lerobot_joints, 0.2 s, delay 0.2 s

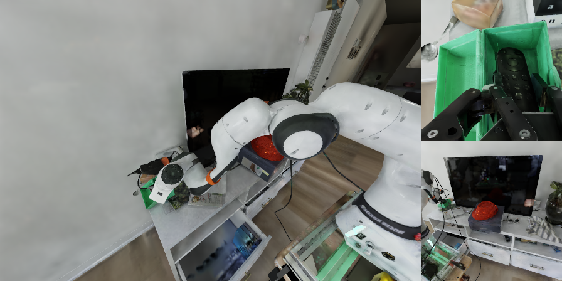R joints 48 71 -2 -67 -70 157 -77, 577 -575 557, 10 -61 -78, -99 -12 -4, 39. Camera 579 -36 1157, -40 -75 -53, -89 45 4
{"j1.pos": 47.5, "j2.pos": 70.8, "j3.pos": -1.6, "j4.pos": -67.1, "j5.pos": -69.6, "j6.pos": 157.4, "j7.pos": -76.7, "grip.pos": 44}

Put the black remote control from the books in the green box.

{"j1.pos": 47.5, "j2.pos": 70.5, "j3.pos": -1.6, "j4.pos": -67.4, "j5.pos": -69.6, "j6.pos": 157.4, "j7.pos": -76.7, "grip.pos": 7}
